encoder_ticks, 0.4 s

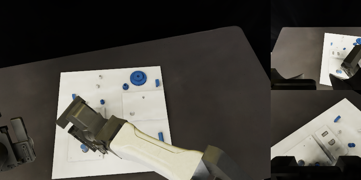R joints 42 121 89 -25 0 -1, 367 80 31, 41 37 -83, 68 -73 1, 35. L joints 0 74 71 -42 0 1, 336 251 210, 71 0 -70, -1 -100 -1, 74. Camera 146 -1 754, 44 -11 -89, -25 -97 -1
2528,3420,3061,1766,2050,2037,35,2051,2885,2860,1567,2051,2061,74

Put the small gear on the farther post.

2527,3388,3105,1701,2054,2042,35,2051,2885,2860,1567,2051,2061,74
